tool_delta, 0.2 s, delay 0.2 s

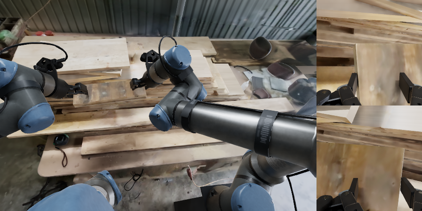R -40 548 473, -43 85 31, 87 30 39, 62. L -300 550 417, 20 85 49, 95 -30 13, 62. Camera 849, 7 82 57, 100 -9 0

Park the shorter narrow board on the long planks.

R483515509501501500499 L485511522498500502499
